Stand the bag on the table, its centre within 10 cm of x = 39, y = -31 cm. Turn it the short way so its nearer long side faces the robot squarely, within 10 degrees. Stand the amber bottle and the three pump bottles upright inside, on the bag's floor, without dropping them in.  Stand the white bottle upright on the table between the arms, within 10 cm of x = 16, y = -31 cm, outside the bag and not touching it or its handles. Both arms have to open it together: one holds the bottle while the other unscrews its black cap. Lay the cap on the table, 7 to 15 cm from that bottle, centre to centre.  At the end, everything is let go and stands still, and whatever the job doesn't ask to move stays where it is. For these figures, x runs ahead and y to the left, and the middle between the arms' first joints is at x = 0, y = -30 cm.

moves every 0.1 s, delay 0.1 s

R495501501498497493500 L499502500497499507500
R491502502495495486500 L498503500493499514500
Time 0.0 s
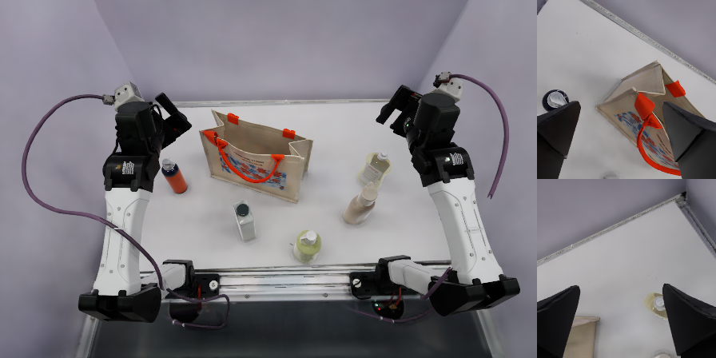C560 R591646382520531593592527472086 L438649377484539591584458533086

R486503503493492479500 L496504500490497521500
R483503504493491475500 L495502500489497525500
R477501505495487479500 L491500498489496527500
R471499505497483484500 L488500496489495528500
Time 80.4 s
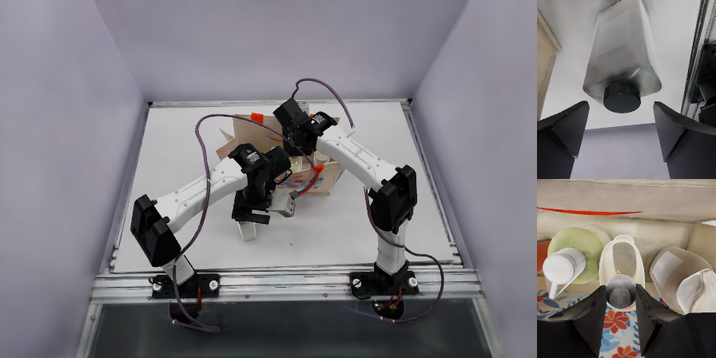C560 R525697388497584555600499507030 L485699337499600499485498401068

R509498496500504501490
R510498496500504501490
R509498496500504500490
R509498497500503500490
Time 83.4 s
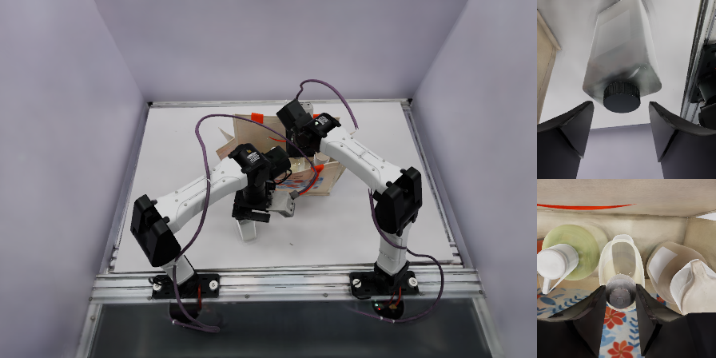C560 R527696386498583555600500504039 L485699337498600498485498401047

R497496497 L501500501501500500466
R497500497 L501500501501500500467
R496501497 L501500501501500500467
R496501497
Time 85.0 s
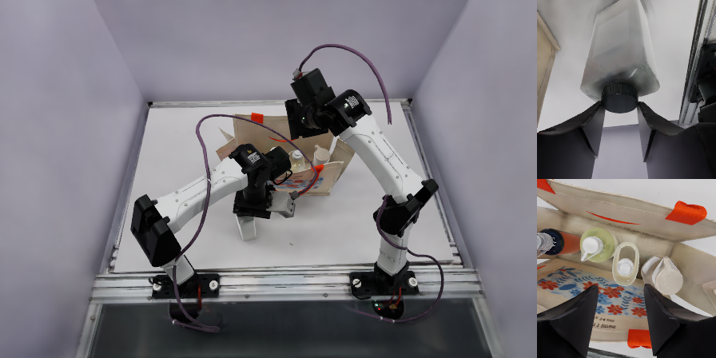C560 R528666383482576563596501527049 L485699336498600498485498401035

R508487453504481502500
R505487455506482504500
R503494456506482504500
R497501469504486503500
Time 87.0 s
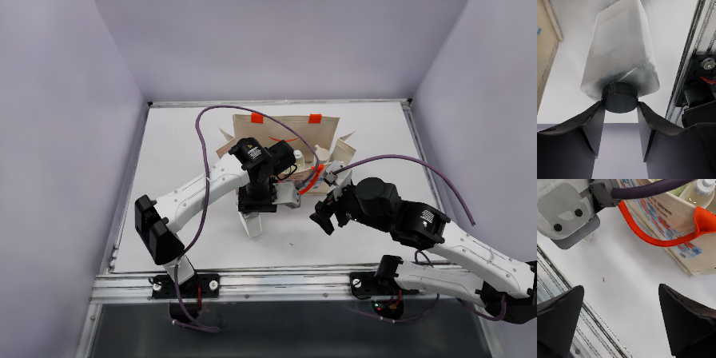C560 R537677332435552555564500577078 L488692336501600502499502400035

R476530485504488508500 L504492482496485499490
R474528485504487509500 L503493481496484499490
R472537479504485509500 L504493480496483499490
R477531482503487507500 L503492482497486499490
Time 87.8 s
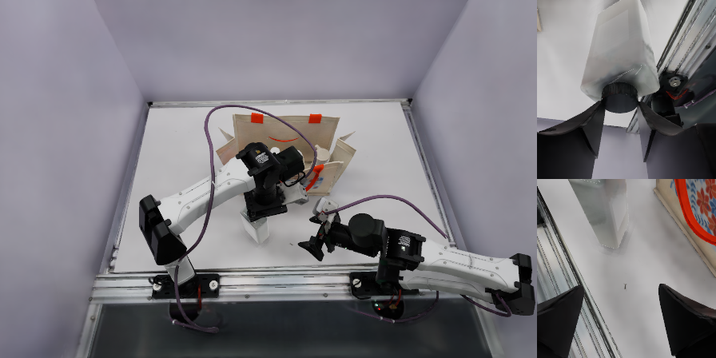C560 R528699320418539542545499589078 L493692330502600502527502404035

R479526480503487510500 L504493485497485500490
R477525479503486511500 L504492484497484500490
R476533474503484512500 L504492483498483500490
R481529477502486509500 L502491485498486500490
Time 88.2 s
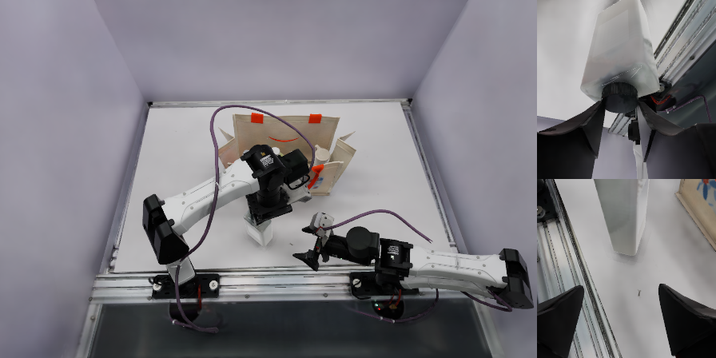C560 R524708316412532535536499593078 L496692328502600502539501408035

R485513484502490508500 L504492483498482500490
R488495490502493508500 L506492481498478500490
R491490493502495508500 L508493478497474500490
R495497493501495504500 L510493476497472500490
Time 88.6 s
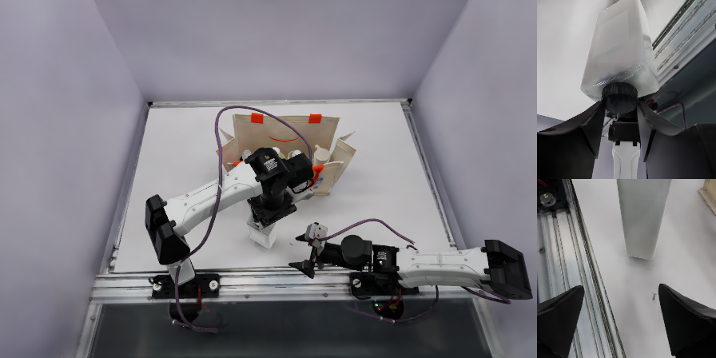C560 R521715312409528529530499595078 L499692325502600504553502415035

R497503493500495501500 L509498479496474501490
R498506493499495500500 L508503482495477502490
R499508494499496499500 L504502486495483502490
R501508496 L500505490496489501490
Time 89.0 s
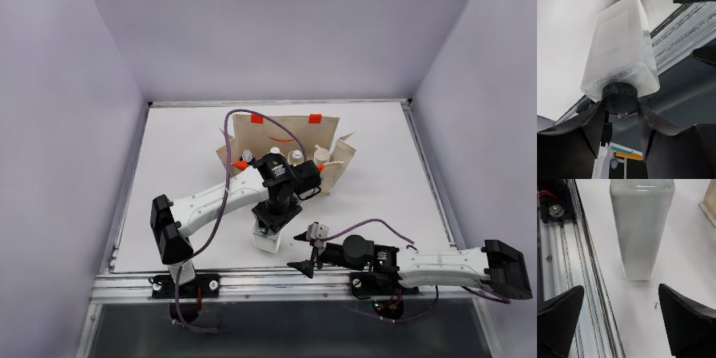C560 R520712311407524527528500596078 L503693321500600503570502429035

R501506498 L498505491496494501490
R501504499 L496507491496497501490
L494507491496498501490
L494504491496499501490
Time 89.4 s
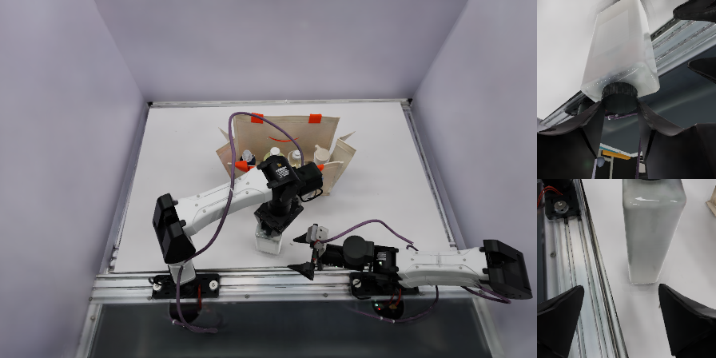C560 R520714310406524525525500597078 L504696320499600503575502434035

L494503491496499501490
L494502491496500500490
L494504491496500500490
L493503490496500500490
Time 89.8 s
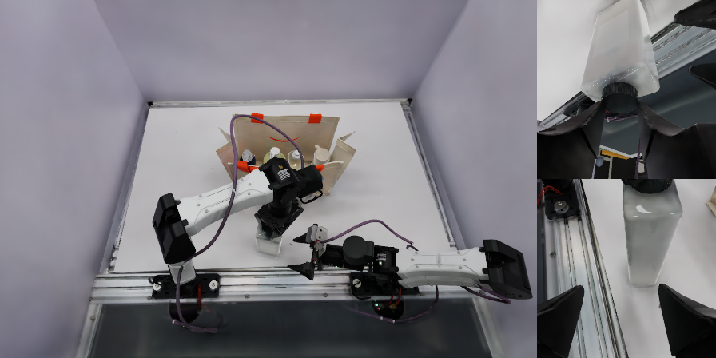C560 R520714310406524525525500597078 L504698320499600502575502434035

L493502491496500501490
L494502491496500501490
L494502491496500501490
L494502491496500501490
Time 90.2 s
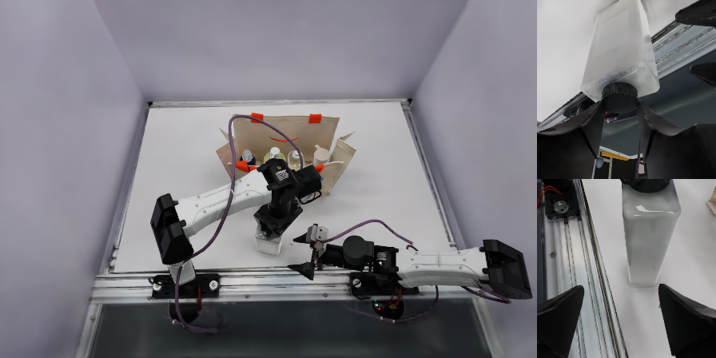C560 R520714310406524525525500597078 L504699320500600503575502434035

L494502491496500501490
L495502492496500501490
L495502493496500502490
L496502493496500502490
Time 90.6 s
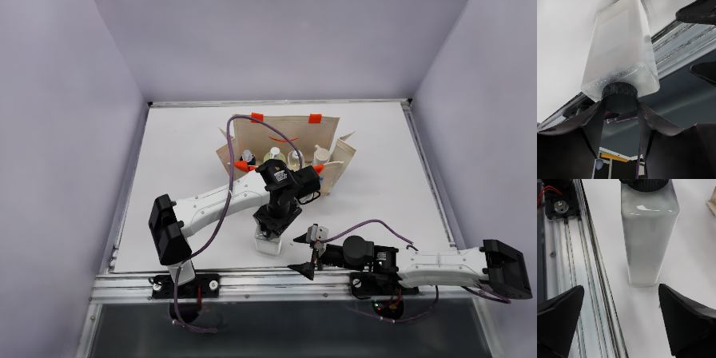C560 R520714310406524525525500597078 L504699320500600503575502434035

L496502493496500502490
L496502494496500502490
L497502494497500502490
L498502495497500502490
L498502495497500502490
L498502495497500502490
L498502495497500502490
L498502495497500502490
L498502496497500502490
L498502496497500502490
L498502496
L499502496
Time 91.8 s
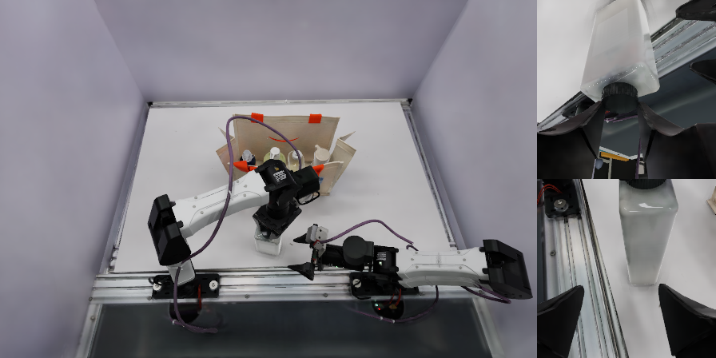C560 R520714310406525525525500597078 L503699319500600502575501434035

L499502497
L499502498
L500502498
L500502499
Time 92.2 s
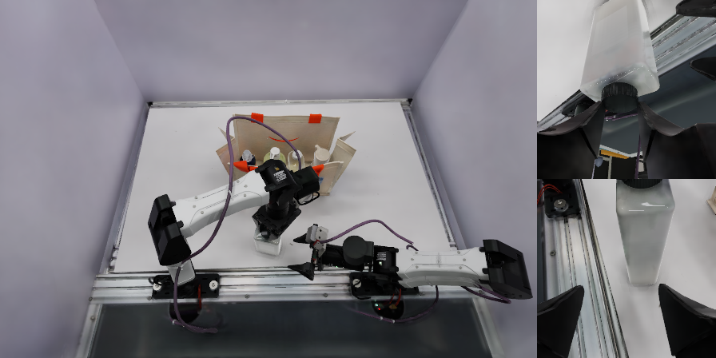C560 R520714310406525525525500597078 L503699319500600501575501434035

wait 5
L501502500
L501502500
R495505504501500501507 L501502500
R490511509501499502507 L501502501
R486516512501499502506 L501502501
R484516514502498504500 L501502501
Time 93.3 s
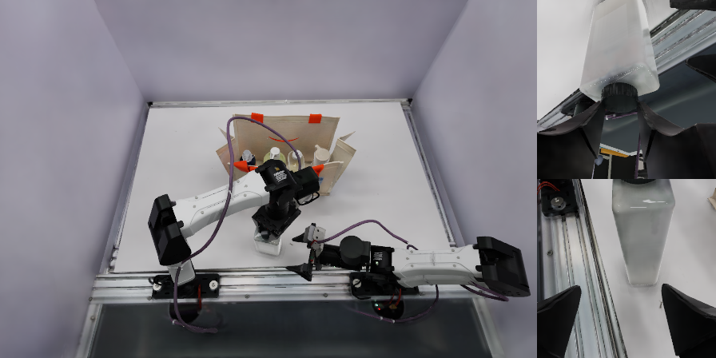C560 R519715311407526525526500597084 L503698318499600500575501434035

R481506512504497509500 L501502501
R477496511505496513500 L501502501
R475491511506496514500 L501502501
R475489511506496514500 L501502501
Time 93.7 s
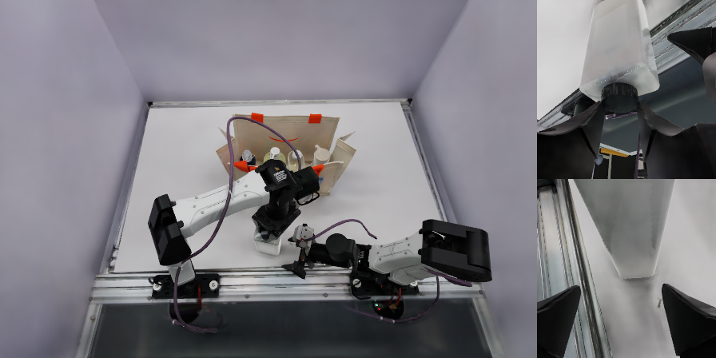C560 R516730315410534525527500596085 L503698318499600500575501434035

R478482508506496514500 L501502501
R477480507505497513500 L501502501
R476478506505497513500 L501502501
R476483506504497511500 L501502501
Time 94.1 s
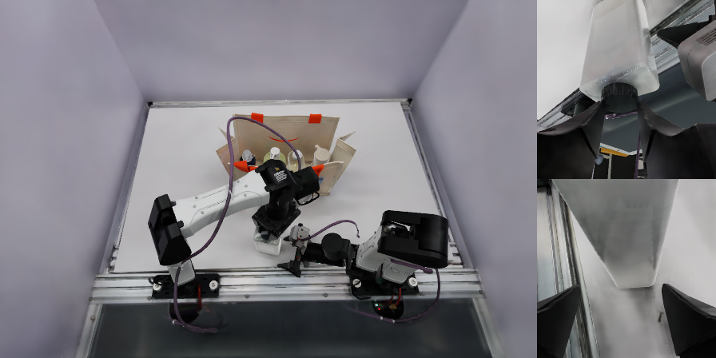C560 R512732317408530525526500597085 L503698318499600500575500434035

R483488505503498508500 L501502501
R486489504503498507500 L502502502
R486488504503498507500 L501502501
R486491505503498506500 L502502502
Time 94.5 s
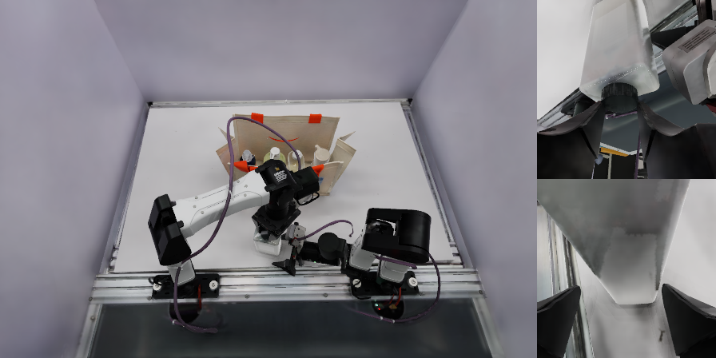C560 R508732318407527525525500597085 L503698318499600500575500434035

R486494505503498505500 L502502502
R486494504503498505500 L502502502
R488493503503498505500 L502502502
R490491503502498504500 L502502502
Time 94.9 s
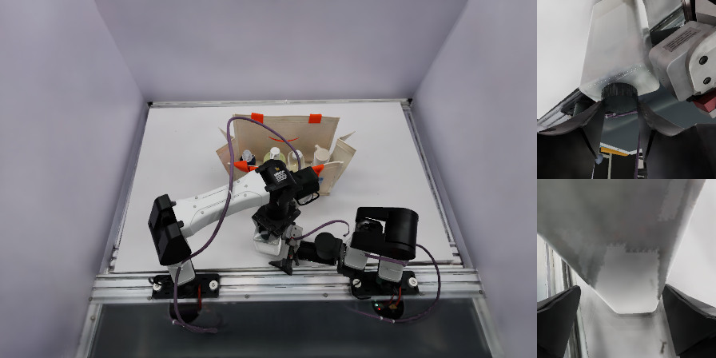C560 R506734319407526525525499597085 L503698318499600500575500434035

R493489502502498504500 L502502502
R493489502502498504500 L502502502
R495490501502498504500 L502502502
R495490501502498504500 L502502502
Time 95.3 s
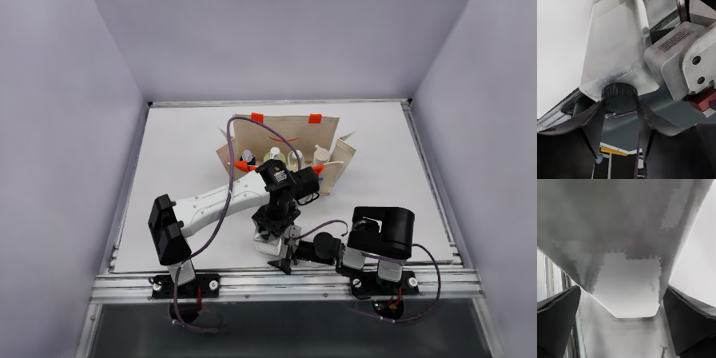C560 R505734319406525525525499597085 L502698318499600500575500434035

R495491501502499504500 L502502502
R496492501502499503500 L502502502
R497493501 L502502502
R499497501 L502502503
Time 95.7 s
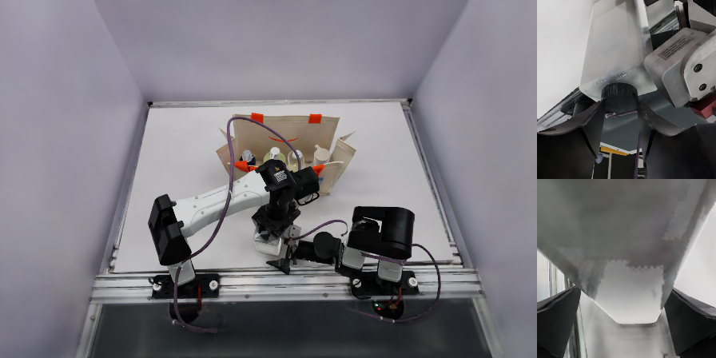C560 R504732319405523523524499597085 L502698318499600499575500434035

R500498501 L502502503
R500498501 L502502503
L502502503
L502502503
L502502503
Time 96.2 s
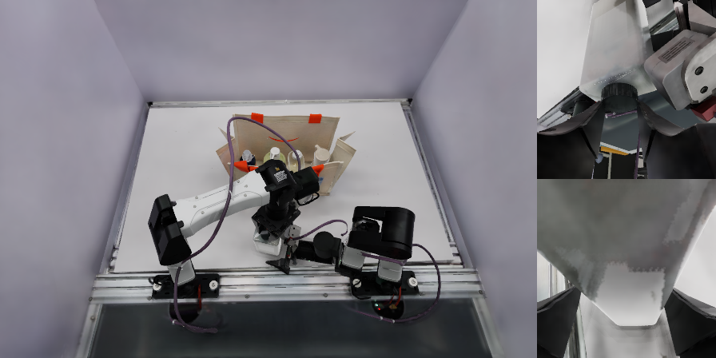C560 R504731319405522523523498597085 L502698318499600499575500434035

L502502503
L502502503
L502502503
R500501500500500500460 L502502503
R500501500500500500460 L503502503
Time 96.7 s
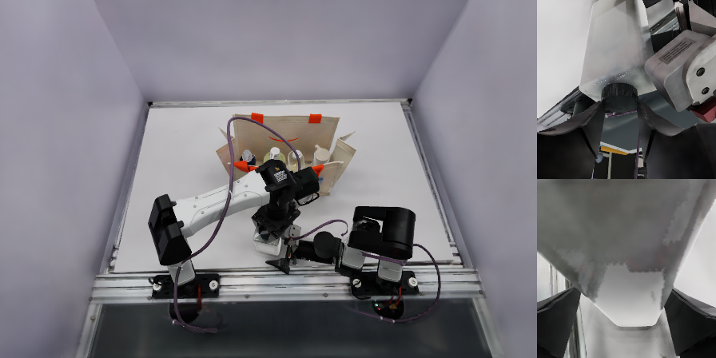C560 R504731319405522523523498597080 L502698318499600499575500434035

R500501500500500500460 L503502503
R499501495499498500460 L503502506
R499501495498499500460 L503502506
R499501495498499500460 L503502506503500499490
